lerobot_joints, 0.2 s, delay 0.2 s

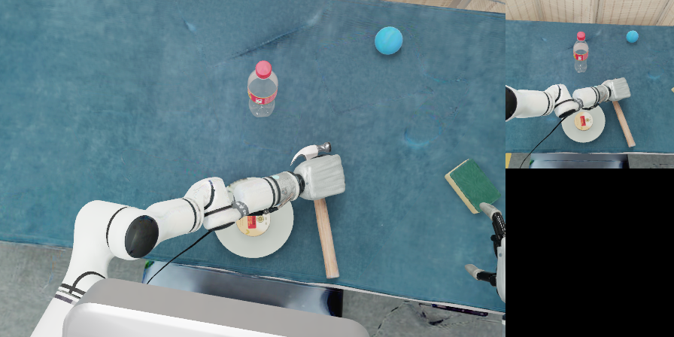R joints 2 -58 1 -97 -87 87 -1, 316 -418 241, 37 58 -72, 86 7 50, 105, tips -42 64 139, -52 162 136, -39 79 76, -54 83 61, -64 75 55. L joints -97 -109 -1 -51 64 22 19, 407 -144 53, 3 1 -100, 29 -96 0, 22, tips -5 92 123, 13 114 145, 18 84 88, 28 75 78, 50 74 68. Camera 225 -26 1107, 18 2 -98, 13 -99 0
{"right_j1.pos": 1.8, "right_j2.pos": -57.7, "right_j3.pos": 1.2, "right_j4.pos": -96.6, "right_j5.pos": -87.1, "right_j6.pos": 86.6, "right_j7.pos": -0.9, "right_grip.pos": 100, "right_thumb_x.pos": -42.1, "right_thumb_y.pos": 64.1, "right_thumb_z.pos": 138.8, "right_index_x.pos": -52.4, "right_index_y.pos": 161.8, "right_index_z.pos": 136.4, "right_middle_x.pos": -39.0, "right_middle_y.pos": 79.4, "right_middle_z.pos": 75.8, "right_ring_x.pos": -53.7, "right_ring_y.pos": 83.0, "right_ring_z.pos": 61.2, "right_little_x.pos": -64.4, "right_little_y.pos": 74.8, "right_little_z.pos": 55.0, "left_j1.pos": -97.0, "left_j2.pos": -109.2, "left_j3.pos": -0.6, "left_j4.pos": -50.9, "left_j5.pos": 64.5, "left_j6.pos": 22.3, "left_j7.pos": 18.8, "left_grip.pos": 21, "left_thumb_x.pos": -4.8, "left_thumb_y.pos": 91.6, "left_thumb_z.pos": 123.1, "left_index_x.pos": 13.1, "left_index_y.pos": 113.7, "left_index_z.pos": 144.7, "left_middle_x.pos": 17.9, "left_middle_y.pos": 84.0, "left_middle_z.pos": 88.2, "left_ring_x.pos": 28.4, "left_ring_y.pos": 75.5, "left_ring_z.pos": 77.7, "left_little_x.pos": 50.1, "left_little_y.pos": 74.2, "left_little_z.pos": 67.5}

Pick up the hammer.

{"right_j1.pos": 1.8, "right_j2.pos": -57.7, "right_j3.pos": 1.2, "right_j4.pos": -96.6, "right_j5.pos": -87.1, "right_j6.pos": 86.6, "right_j7.pos": -0.9, "right_grip.pos": 100, "right_thumb_x.pos": -42.1, "right_thumb_y.pos": 64.1, "right_thumb_z.pos": 138.8, "right_index_x.pos": -52.4, "right_index_y.pos": 161.8, "right_index_z.pos": 136.4, "right_middle_x.pos": -39.0, "right_middle_y.pos": 79.4, "right_middle_z.pos": 75.7, "right_ring_x.pos": -53.7, "right_ring_y.pos": 83.0, "right_ring_z.pos": 61.2, "right_little_x.pos": -64.4, "right_little_y.pos": 74.8, "right_little_z.pos": 55.0, "left_j1.pos": -97.7, "left_j2.pos": -121.4, "left_j3.pos": 2.3, "left_j4.pos": -32.0, "left_j5.pos": 78.5, "left_j6.pos": 21.9, "left_j7.pos": 1.2, "left_grip.pos": 0, "left_thumb_x.pos": -4.8, "left_thumb_y.pos": 91.6, "left_thumb_z.pos": 123.1, "left_index_x.pos": 13.1, "left_index_y.pos": 113.5, "left_index_z.pos": 144.6, "left_middle_x.pos": 17.9, "left_middle_y.pos": 84.0, "left_middle_z.pos": 88.2, "left_ring_x.pos": 28.4, "left_ring_y.pos": 75.5, "left_ring_z.pos": 77.7, "left_little_x.pos": 50.1, "left_little_y.pos": 74.2, "left_little_z.pos": 67.5}
